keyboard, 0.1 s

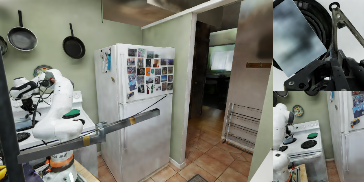R -986 446 1133, -4 97 23, 99 1 13, 9. Camera 587, 0 20 98, 100 0 0

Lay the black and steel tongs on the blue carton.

> a23 f1 s2 q3 x9
